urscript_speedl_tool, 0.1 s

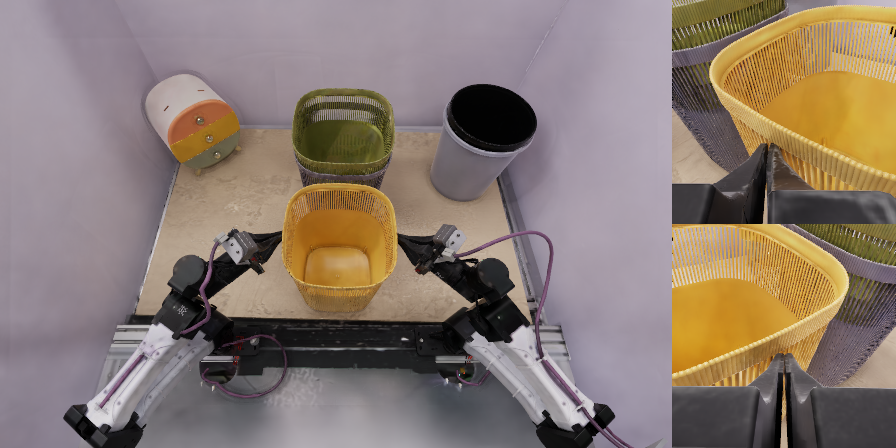R 146 678 338, -77 -10 63, 64 -13 76, 0. L -116 677 344, 77 -11 63, 64 14 -76, 0. Camera 952, 1 88 48, 100 -1 0

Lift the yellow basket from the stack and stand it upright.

speedl(in_tool([0.009, 0.112, -0.006, -0.30, 0.06, -0.03]), a=5) # right
rq_move(255) # right
speedl(in_tool([0.012, -0.108, -0.001, 0.31, 0.09, 0.02]), a=5) # left
rq_move(255) # left
